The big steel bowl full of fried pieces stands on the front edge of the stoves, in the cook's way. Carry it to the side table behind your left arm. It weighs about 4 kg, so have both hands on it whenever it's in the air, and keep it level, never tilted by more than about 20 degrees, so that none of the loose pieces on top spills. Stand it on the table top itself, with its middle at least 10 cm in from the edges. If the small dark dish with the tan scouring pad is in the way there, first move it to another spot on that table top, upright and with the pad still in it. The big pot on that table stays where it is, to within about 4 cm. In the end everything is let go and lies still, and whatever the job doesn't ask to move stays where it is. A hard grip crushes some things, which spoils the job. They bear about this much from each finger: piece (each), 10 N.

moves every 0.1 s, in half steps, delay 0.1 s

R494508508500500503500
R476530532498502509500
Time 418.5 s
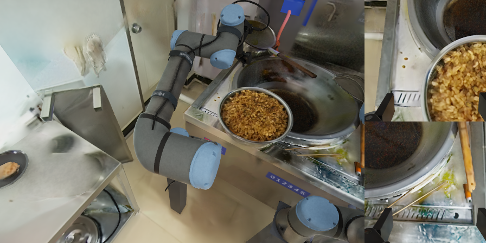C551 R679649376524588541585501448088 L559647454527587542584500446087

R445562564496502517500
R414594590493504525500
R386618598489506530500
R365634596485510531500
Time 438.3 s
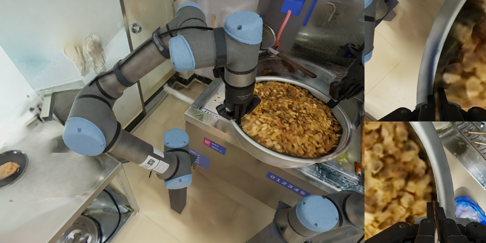C551 R623632371481598493596520517004 L540631352516599500596485525005

R472500490 L478498477501494498495
R473500488500494500497 L478498477501494498495
R473502488 L478500479501494498495
R473502488500494500497 L477500481
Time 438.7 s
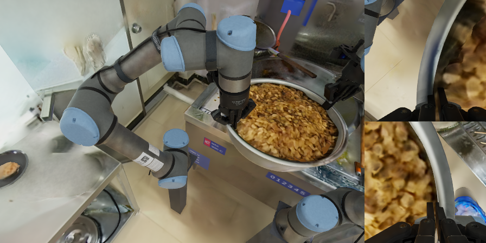C551 R617632369481598492596520521004 L535631347516599501595484529005

R472502490 L476502483501496498495
R470502489500496500497 L474502481
R472504490 L476504483500494500495
R470504489500496500497 L474502481
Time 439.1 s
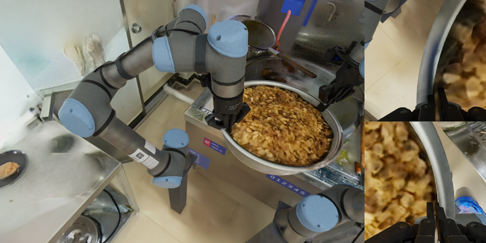C551 R612633367481598492595520523004 L531631344516599502594484530005

R477502494 L482502488
R477502494 L479502488501498498495
R475502493500498500497 L478504489
R469504490 L472504487
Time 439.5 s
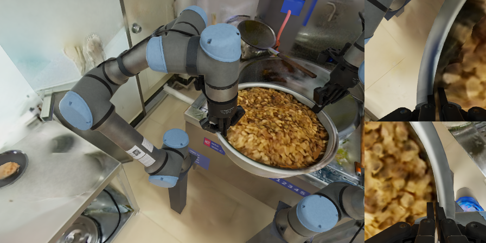C551 R607633366481598491595520524004 L526631341516599502593484532005

R469504490 L472504487500498500495
R469504490502498501497 L472504487
R469504490 L472504487500496500495
R469504490 L472504487
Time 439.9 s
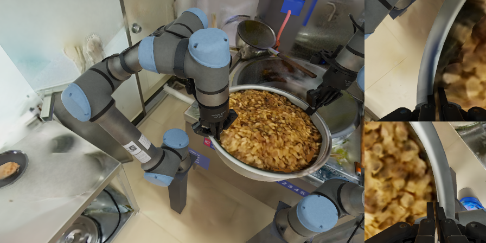C551 R602634365481598491594520526004 L521632339516599502593484533005

R479502494500498500497 L481502492
R478502492 L479502494
R477502494 L478504495
R468504492 L469504493
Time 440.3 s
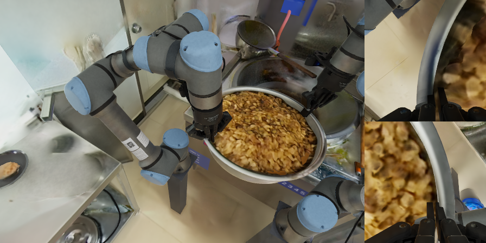C551 R598635363481598491594520527004 L518633337516599502593484534005

R468504492 L469504493
R469504490 L469504493
R469504490 L469504493
R469504490 L469504493
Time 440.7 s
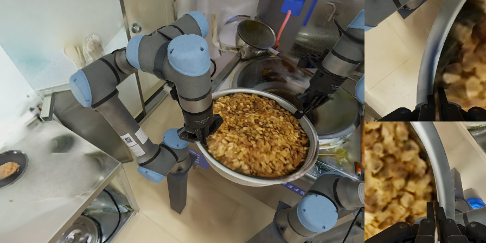C551 R592635362482598491594520527004 L511633335516599502593484534005

R471504492 L472504493
R472504493 L474504494
R472504493 L473504496
R469504490 L470504496
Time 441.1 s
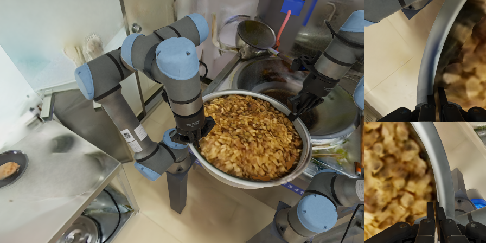C551 R587636361482598491594520527004 L506634334516599502593484534005

R469504490500502500497 L470504496
R469504490 L470504496
R469504490 L470504496501502498495
R469504490 L468506495
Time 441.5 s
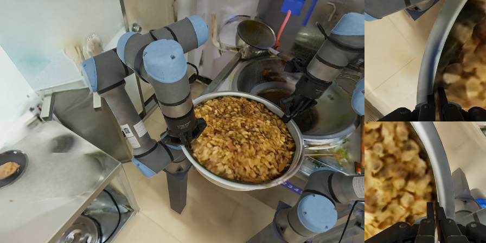C551 R581637359482598491594520526004 L501635333516599502593484534005

R475502493 L477504497
R475502493500502500497 L477504497
R475504493 L474504497
R469506490500504500497 L468504495500502500495
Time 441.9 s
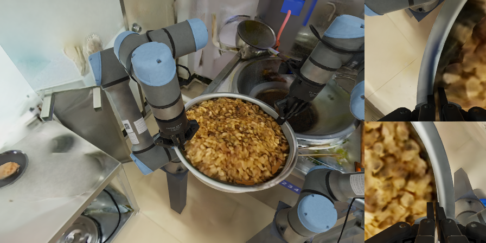C551 R576637357482598491595520525004 L496635333516599502593484533005

R469506490 L470504496
R469504490 L470504496
R469502490 L468504497500502500495
R469504490502502501497 L468504497
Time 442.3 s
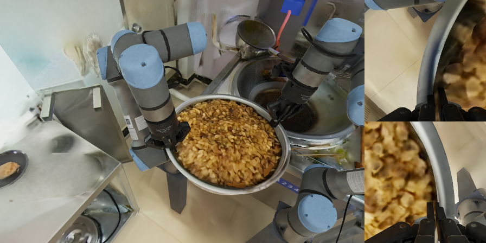C551 R570638355482598491595520524004 L489636332516599502593484532005

R478504492 L477502497
R478504492 L478504495501502498495
R476502491500502500497 L477502497
R469504490 L468504495
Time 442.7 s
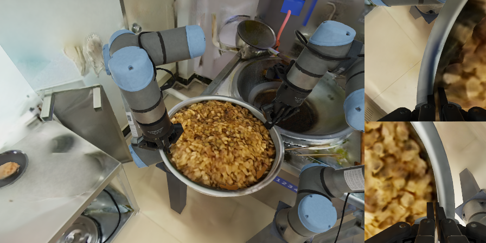C551 R566639354481598492595520523004 L484637331516599502594484530005

R469504490 L468502495498502499495
R469506490500502500497 L468502495
R470506489 L469502493
R470506489500504500497 L469504493500502500495
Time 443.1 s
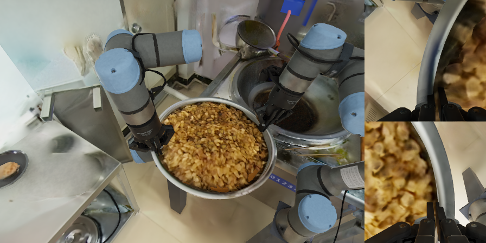C551 R561640352481598492595520522004 L479638330516599502594484529005

R475504490 L474502494
R475504490 L473502496500504500495
R472504490500502500497 L471502494
R469506487 L468502495
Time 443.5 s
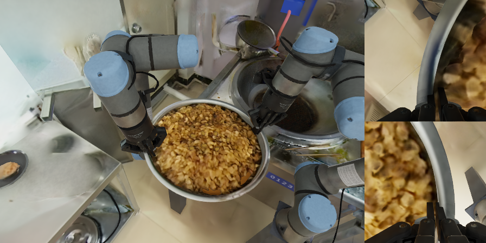C551 R556640350481598492596520520004 L474639330516599502595484528005

R469506487500504500497 L469502493498502499495
R469506487 L469502493
R470504489 L469504493498504499495
R469504490502502501497 L468504495
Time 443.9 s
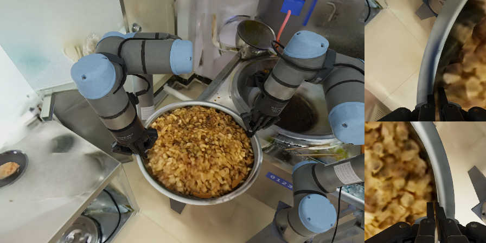C551 R550641348481598492596520519004 L468639329516599502595484527005

R472504490 L473502496
R472504490500504500497 L471502494500502500495
R472506490 L471502494
R469506487500504500497 L468504495497504500495
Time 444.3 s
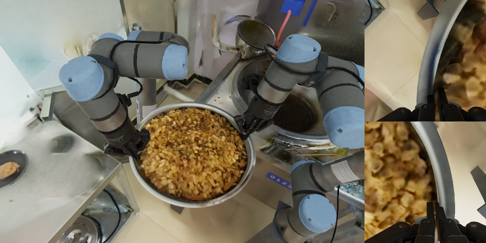C551 R545643346481598493597520517004 L462640328517599502596483525005

R469504487 L467504496
R469504487502504501497 L470504496498504499495
R468506489 L468506497
R469506487500504500497 L470504496500504500495
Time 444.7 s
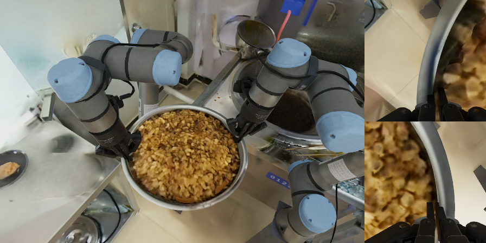C551 R539643343481598494597520515004 L456642327517599501596483523005

R472506490 L473504496
R472504490500504500497 L473504496
R470504489 L471504497500502500495
R468504489500504503497 L468504497500504500495
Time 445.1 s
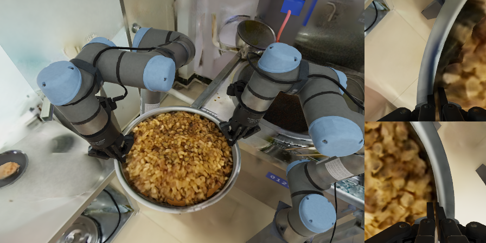C551 R534645341481598494597519513004 L451643327516599501596484521005

R468504489 L468504497
R468506489500504500497 L468506497498504499495
R469506487 L468506497
R469504487500504500497 L468506497498504499495
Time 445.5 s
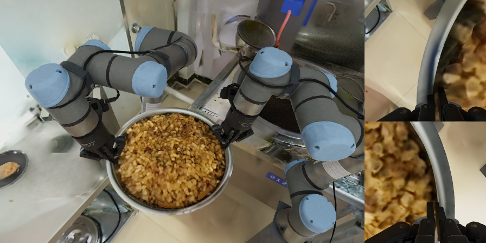C551 R529646339481598494598519511004 L445644327516599500597484519005

R472504490 L471504497
R469504490500504503497 L472504500500504500495
R471506492502504501497 L472504500499504502495
R468506489500506500497 L467506502499506502495
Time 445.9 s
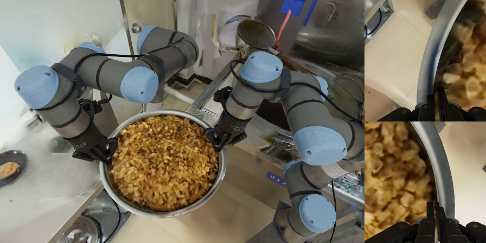C551 R523647338481598495598520509004 L440645327516599500597484517005

R468506489 L469506500
R466506491499504502497 L467508502498504499495
R468506492500504503497 L469508500
R468506489 L469508500498504499495
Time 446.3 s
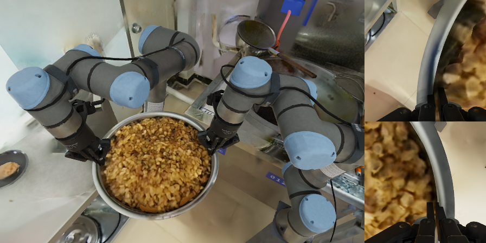C551 R518649336481598495598520506004 L434647327516599499598484514005

R472506490502504501497 L473506498
R472506490 L473506501500506500495
R471506492500504500497 L472506503
R468508492500504500497 L469508503500506500495
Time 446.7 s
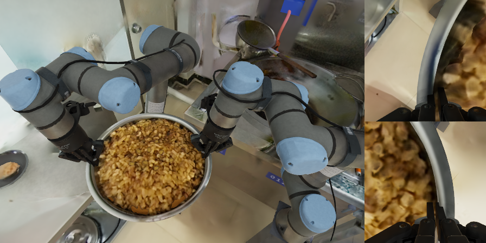C551 R513651334481598496598519504004 L429648328516599499598484511005

R466508491499506502497 L467508502
R468506492 L469508503500504500495
R468506492500504503497 L469508503499504502495
R468506492500504500497 L469508503499506502495
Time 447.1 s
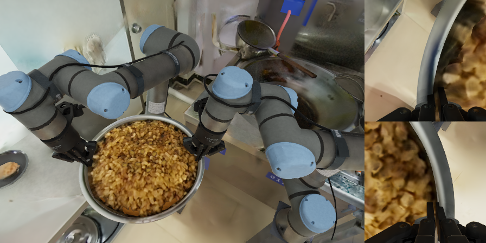C551 R508653333480598496598520501004 L423650328516599499598484509005

R469506490 L472508503
R471508492500504500497 L472510503498504499495
R471508492500504503497 L473510504
R468508492500506503497 L471510504498504499495
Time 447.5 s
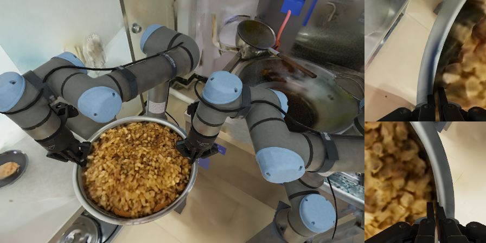C551 R503654331481598497598519499004 L418652329516599498599484507005

R468510492 L471510504500504500495
R468510492500504500497 L471510504
R468508492500504500497 L469510503500504500495
R468508492500506500497 L469510503500504500495
